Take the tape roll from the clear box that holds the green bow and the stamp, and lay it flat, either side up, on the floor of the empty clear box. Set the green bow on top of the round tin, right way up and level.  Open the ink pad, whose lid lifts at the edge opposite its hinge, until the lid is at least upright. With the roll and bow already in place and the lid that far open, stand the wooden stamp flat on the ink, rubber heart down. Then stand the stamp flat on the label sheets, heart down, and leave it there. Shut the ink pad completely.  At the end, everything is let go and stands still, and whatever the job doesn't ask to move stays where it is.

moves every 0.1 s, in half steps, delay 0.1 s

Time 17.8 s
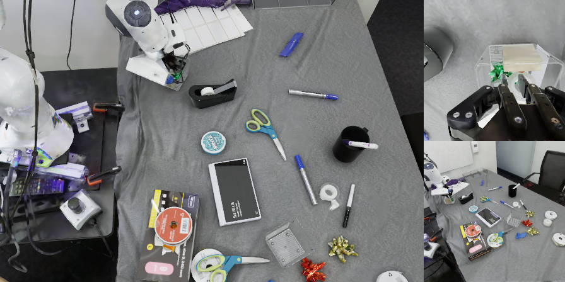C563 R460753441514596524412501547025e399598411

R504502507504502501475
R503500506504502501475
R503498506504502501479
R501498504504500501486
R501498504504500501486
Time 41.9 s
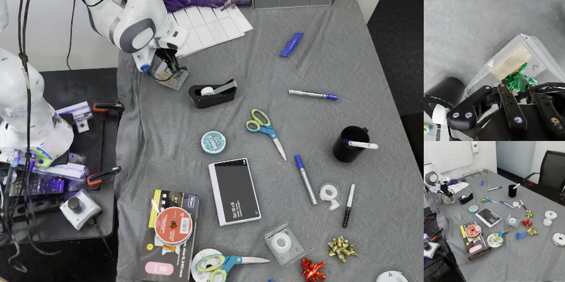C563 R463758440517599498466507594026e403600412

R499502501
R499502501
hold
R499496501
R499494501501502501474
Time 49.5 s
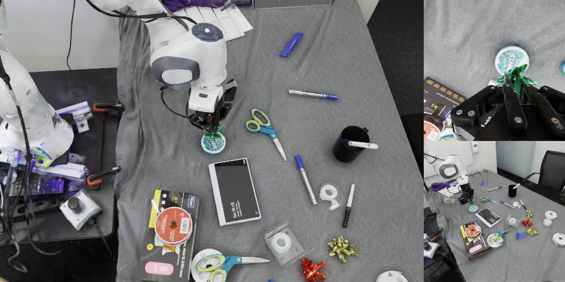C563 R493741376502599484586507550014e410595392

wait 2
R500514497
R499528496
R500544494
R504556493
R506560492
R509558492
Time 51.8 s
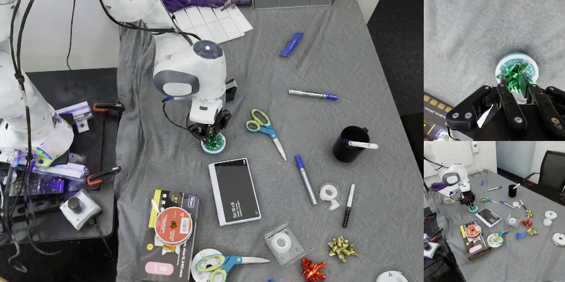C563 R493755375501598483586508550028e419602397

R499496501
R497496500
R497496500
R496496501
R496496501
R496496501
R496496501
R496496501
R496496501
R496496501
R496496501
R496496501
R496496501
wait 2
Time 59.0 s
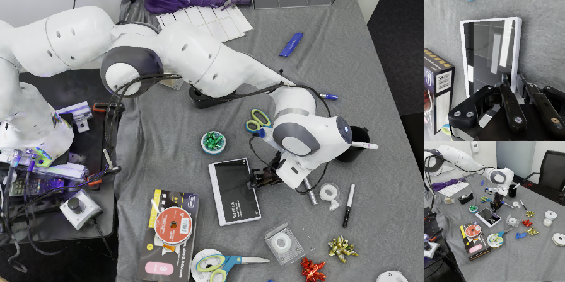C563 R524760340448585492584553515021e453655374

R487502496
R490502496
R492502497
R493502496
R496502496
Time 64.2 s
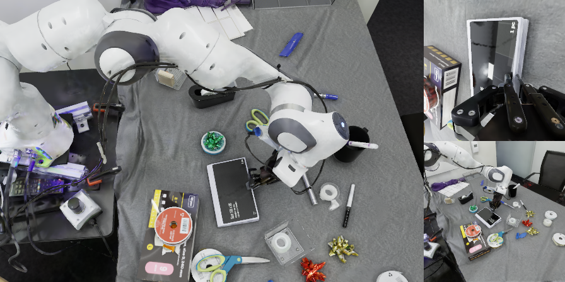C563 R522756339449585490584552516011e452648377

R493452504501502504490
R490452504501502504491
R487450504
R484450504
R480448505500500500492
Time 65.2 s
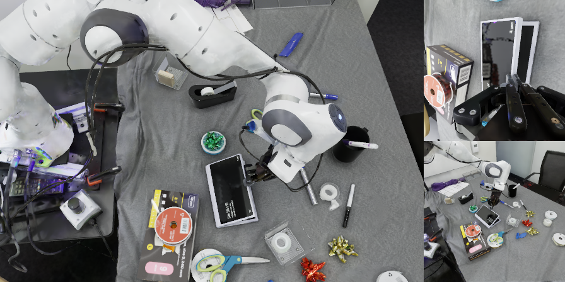C563 R518747338452587490586549516006e448636380

R473452507507502476495
R472454508509502475495
R473456510510502473495
R473458510510502473495
R474460511510504470495
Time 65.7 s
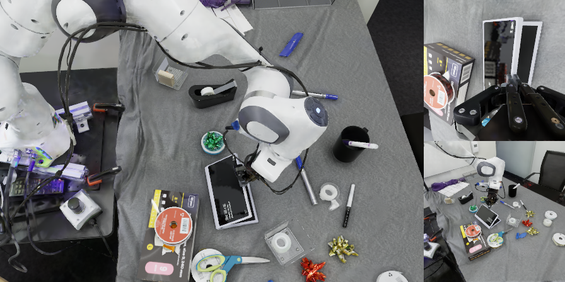C563 R515742336465593491591536518005e441622382

R477462514510504470495
R479464512512504469495
R479466512513504470495
R479468512513504470495
R479470512513504470495
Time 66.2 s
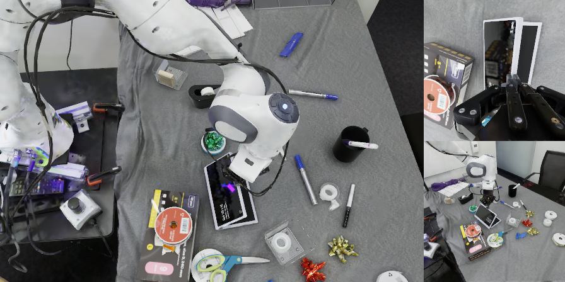C563 R511739335481598493596520519005e432609381

R480472511513504470495
R480472511513504470495
R480474511512504472495
R480476511512504472495
R481478512512504475495
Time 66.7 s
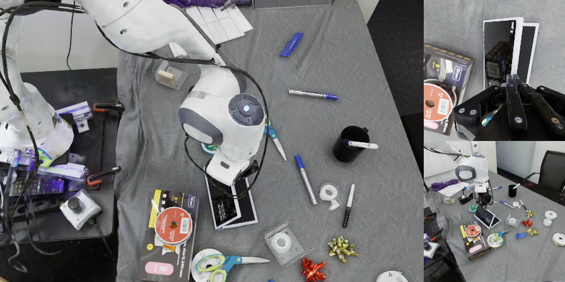C563 R507736334498600497598503520005e423601378

R483480511510504476495
R487484513510502479495
R491486511510502482495
R497486511510504487495
R500488511509504492495
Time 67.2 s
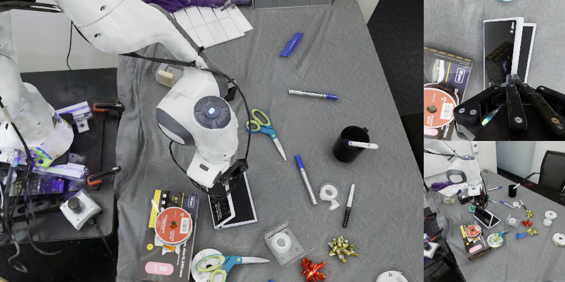C563 R503735334510599499597490520005e416596376

R504490510509504494495
R508490509507504496495
R513490507507504496495
R513490507507504496495
R513490504506502497495
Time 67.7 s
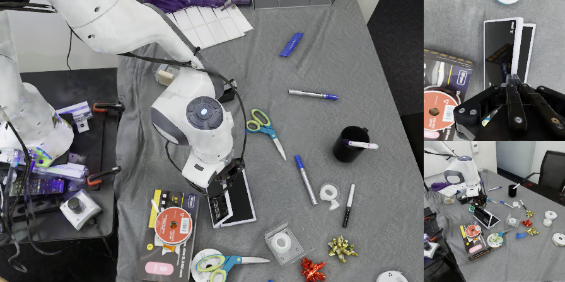C563 R501734335512599501597488519005e415595375

R511492503
R510492502
R510492502
R510492499
R507494499
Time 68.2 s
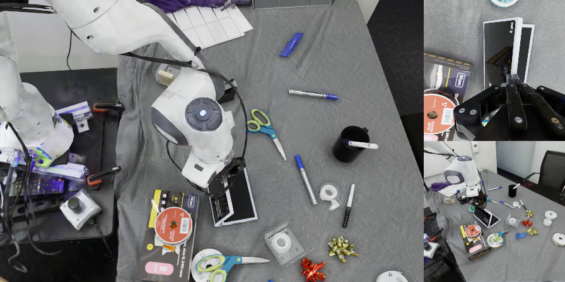C563 R502734336513599502597486518005e415595374

R503496497
hold
hold
R499500499500500500540
R499500499500500500540
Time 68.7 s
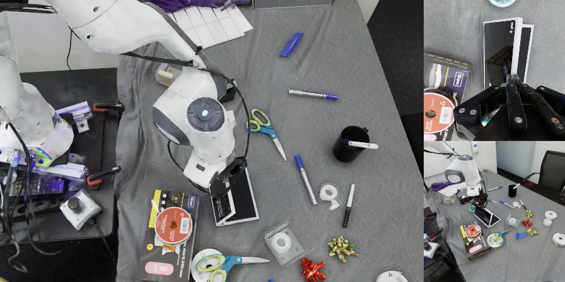C563 R503733336513599503597486519006e415595374

R499500499500502500540
R499502499500502500540
R499502499500500500534
R497502500500500500525
R497502500500500500516
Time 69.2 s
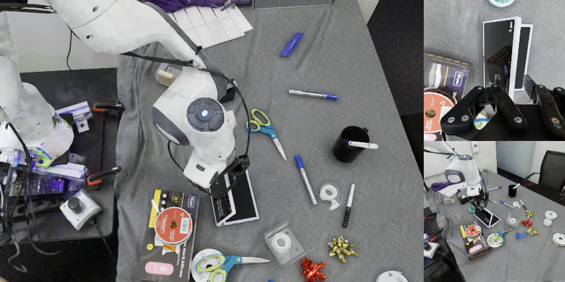C563 R503733336514599503597486518048e414595374

R497502500500500500507
hold
hold
R497502500
R497502500
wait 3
R499510499
R501518499
R500530497
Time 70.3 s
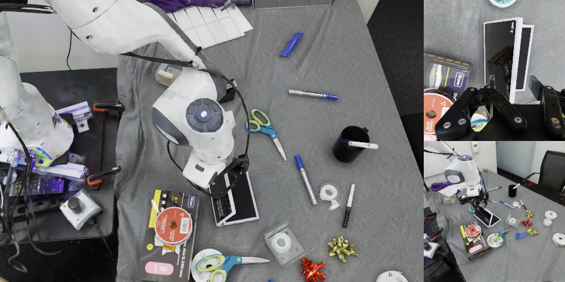C563 R503733336514599504597486518060e415595374

R500542497
R489542491
R478536488
R459524484
R448514484
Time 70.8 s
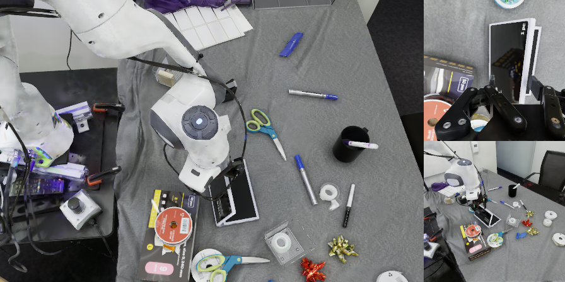C563 R499738336513599505597487518060e416595374

R439506484
R434498486
R438492491
R444488491
R458488494
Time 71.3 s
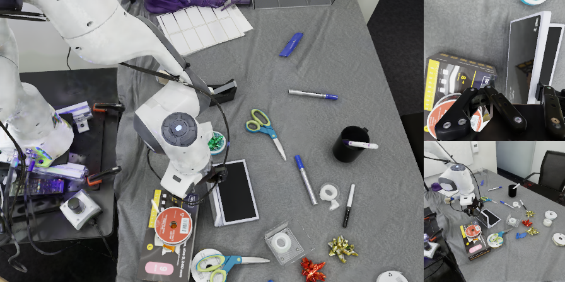C563 R488741333512599504598488518060e413594372

R470488495
R486490497
R494490497
R503478497
R507464496
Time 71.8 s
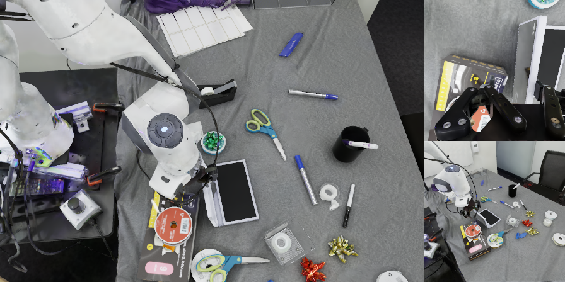C563 R483740333512599504597487518060e409591370

R511444497
R514428503
R510434510
R507444513
R503466511
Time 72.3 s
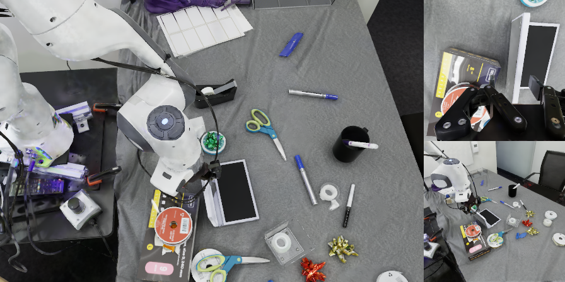C563 R486731331514599503597486520060e403589369

R497482508
R497492506
R497496506
R499498504
R499496504
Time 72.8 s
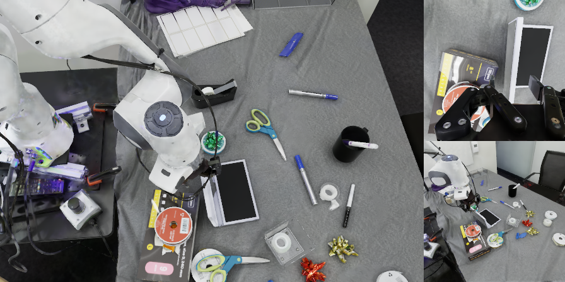C563 R486729332514599504597485520060e399587368

R500496503
R500496503
hold
hold
hold
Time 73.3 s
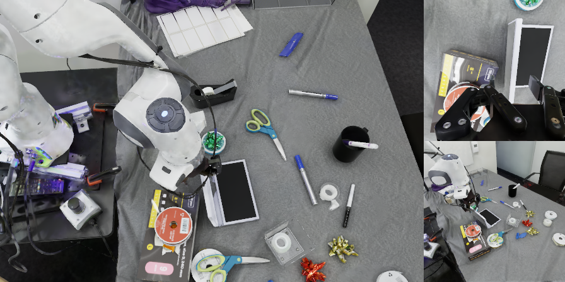C563 R486728332514599503597486518060e399587368

hold
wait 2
R497500511499492501500
R494500523499484501500
R488500554497464500500
R482500579497446500500
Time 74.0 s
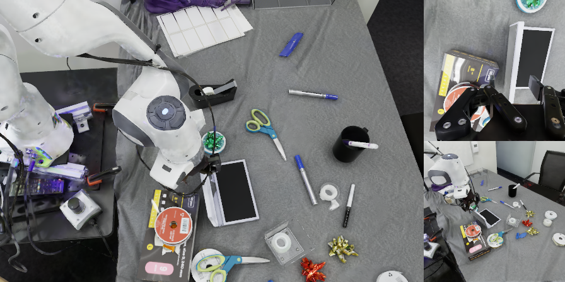C563 R485728334513599503597487523060e398587368

R476500602496432499500
R474498611497424497500
R473496616496420496500
R473496613496418496500
R474496611496416496500
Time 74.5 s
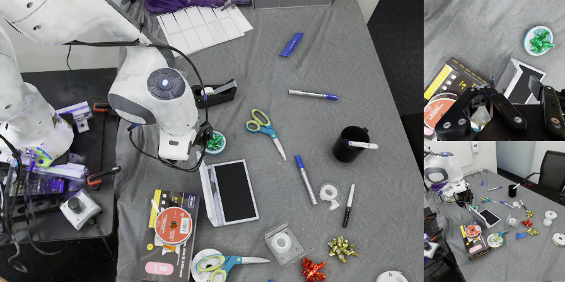C563 R480729354509599505579490560060e392585368

R475496609496416496500
R475496609496416496500
R475498609496416496500
R475498609496416496500
R475498609496416496500
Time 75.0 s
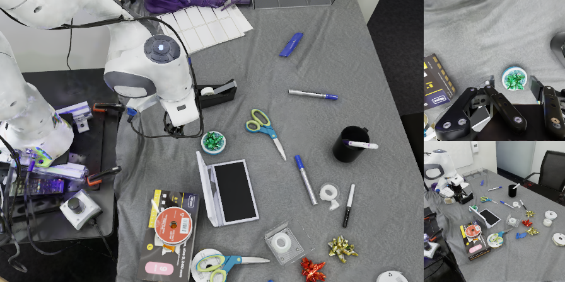C563 R475729375506600506539492592060e387584369

R475498609494416497500
R475498609496416499500
R475500609496416499500
R475500609494416500500
R477500609494416500500
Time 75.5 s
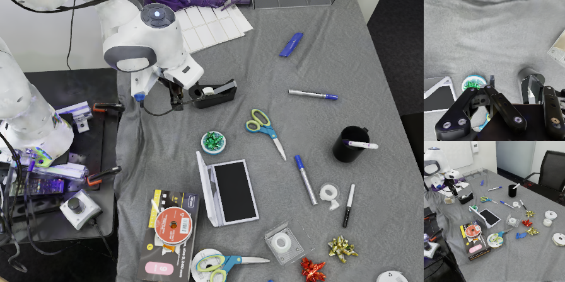C563 R469728397504600506488495599060e385584371

R477500609494416500500
R483500609494416500500
R486502609493416501500
R489508612493416501500
R490514613493416501500
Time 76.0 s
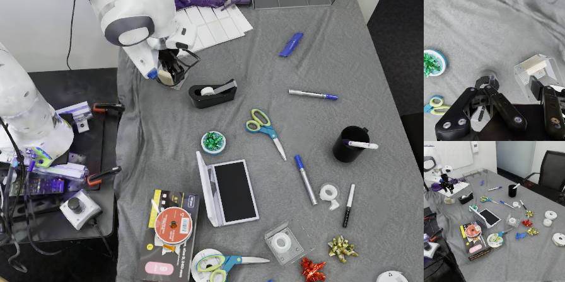C563 R462727418502600504441497580060e385584375

R493528607493422501500
R496540602493428501500
R499562582493442501500
R503578567494454503500
R511576548497468503500
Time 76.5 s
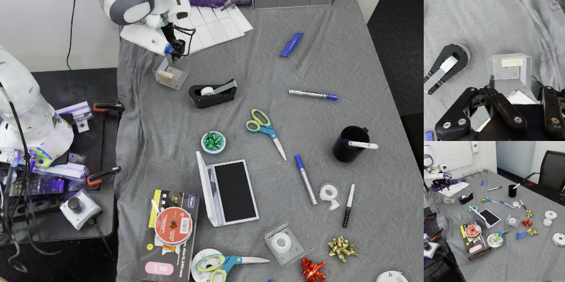C563 R458730435501600500412500547060e389585384

R515568538499478501500
R518550530501486501500
R517534526503492500500
R517522523506494500500
R515516521506496500500
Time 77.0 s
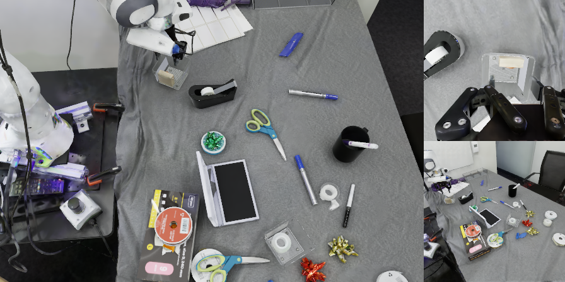C563 R458738438499600497407501538060e394588392

R512514521506496500500
R511514520504496499500
R510516516
R508514509
R506508503
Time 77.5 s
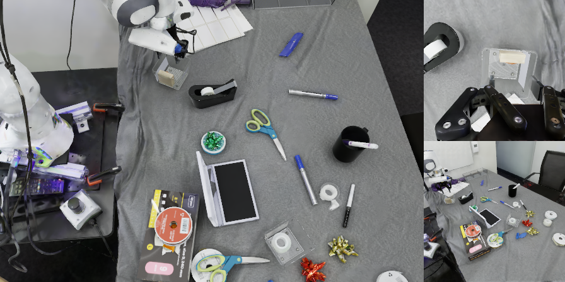C563 R459739440500600499407500536060e395589393

R506502500
R501498499
R500496497
R499496499
R497496500
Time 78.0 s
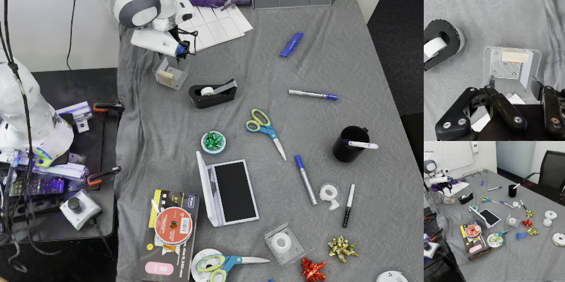C563 R460740441500600499407500536060e397590395

R497496500
R497496500
R499496499
R499496499
R499496499
R499496499
R499496499
R497496497
R497498497
R497498497
R496500496
R496500496
R497516497
R499530499
R501546499
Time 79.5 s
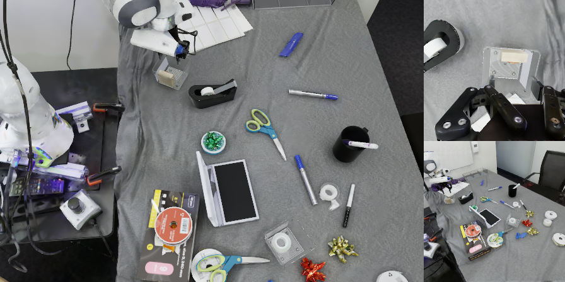C563 R459740440500600499407500536060e397590395

R504560501
R506566503
R507566504
R508560506
R511556506
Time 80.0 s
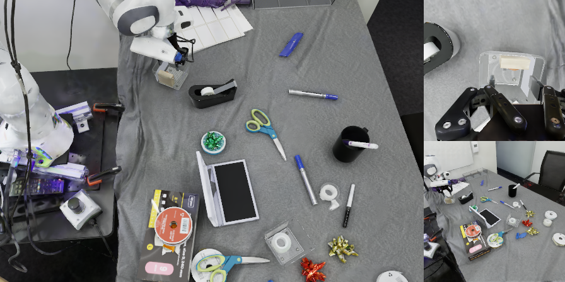C563 R458747440500600500407500536060e400592398

R510542502
R509532497
R507524496
R504518496
R504518496
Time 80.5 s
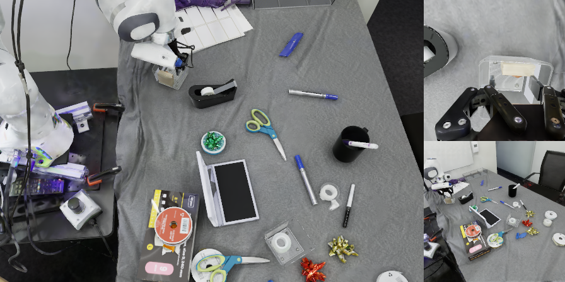C563 R458751438500600500407500536060e403594400

R503518497
R503518497
R503518497
R503518497
R503518497
R500518497
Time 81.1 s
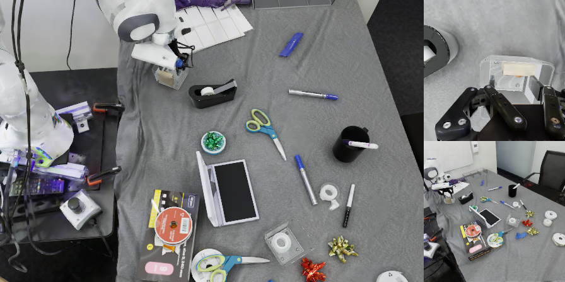C563 R459751438500600500407500536060e403594400

R500516497
R501512499
R504504504
R506494509
R506490509
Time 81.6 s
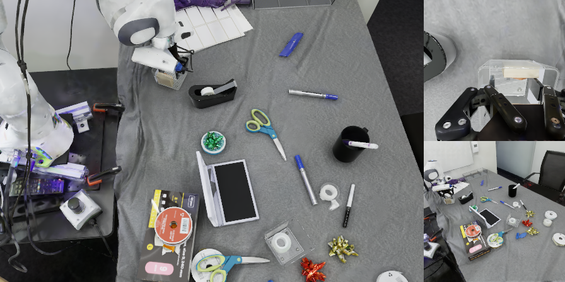C563 R458754437500600499407500536060e405596402

R504492507
R501492504
R499494501
R497496500
R497496500
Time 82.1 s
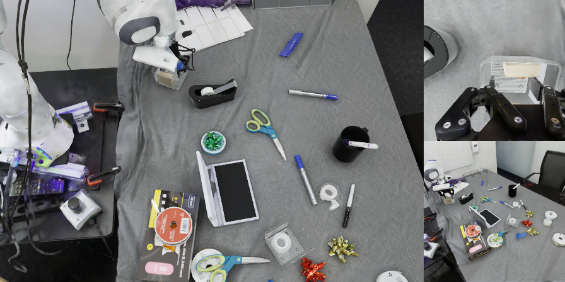C563 R459754438500600500407501536060e405596402

R497496500
R497496500
R496496499
R496496499
R497496500
R497496500
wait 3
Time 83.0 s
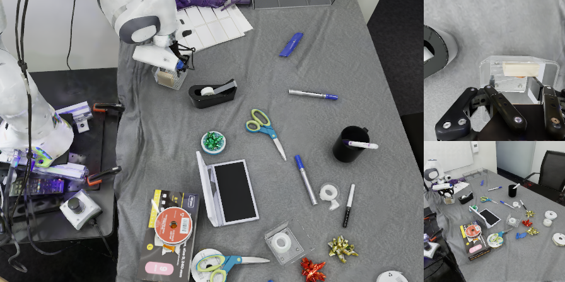C563 R459753438500600500407500536060e404595402

R499502499500500500469
R499502499500500500469
R499502499500500500473
R499502499500500500483
R499502499500500500492
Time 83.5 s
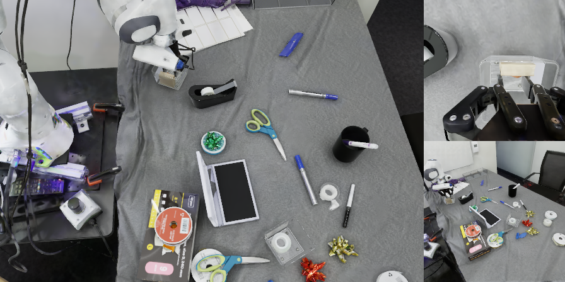C563 R459753438500600500407500536033e404595402

hold
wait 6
R503500506
R507500513
R507500513500500500531
R508500511500500500531
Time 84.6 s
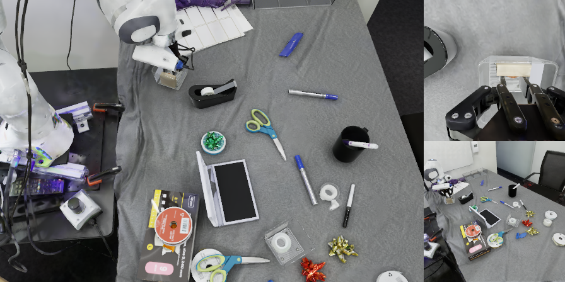C563 R458753438500600500407500536031e404595402

R507500510500500500527
R507502507500500500518
R507502507500500500509
R507502507
R506502506
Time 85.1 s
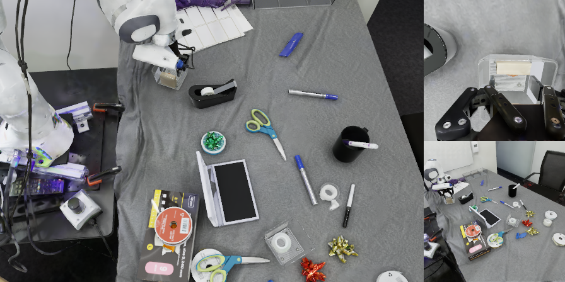C563 R459753439500600500407500536060e404595402

R504504504
R501504501
R501506501
R500504500
R500504500
